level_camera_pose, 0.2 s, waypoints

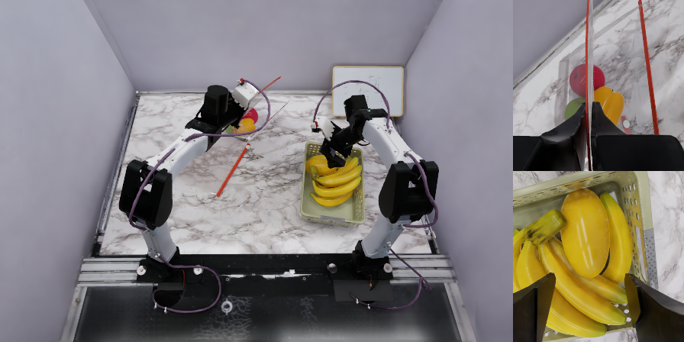R 275 834 528, -40 90 17, 38 0 93, 75. L -39 740 650, 53 36 76, 74 24 -63, 2. Camera 951, 1 87 49, 100 -1 0
R569709382460590517538500593075 L490685412553536576574524437002

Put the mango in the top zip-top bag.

R568709381459590516538501593075 L490685412553537576574524437000
